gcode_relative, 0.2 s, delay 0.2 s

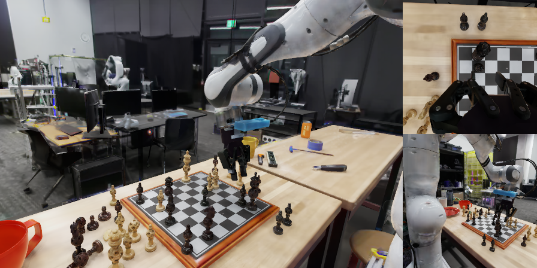R 439 -70 114, -34 2 -94, 0 100 2, 43. Camera 50 477 420, 70 -67 -25, -68 -73 4

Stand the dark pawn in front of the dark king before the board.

G91 G1 X-0.3 Y0.5 Z-0.3 A0.0 B0.0 C0.0 S42.3
